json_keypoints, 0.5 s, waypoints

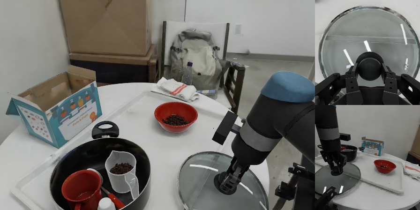R 348 -12 75, 20 1 -98, 5 -100 0, 42. Camera 288 400 544, 47 -69 -55, -83 -56 0
{"arm": {"points": [323.9, -13.2, 192.6, 346.5, 18.7, 75.0, 349.6, -43.0, 75.1]}}

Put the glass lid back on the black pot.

{"arm": {"points": [328.4, -12.5, 277.4, 352.0, -0.6, 159.8, 353.1, -22.1, 159.8]}}
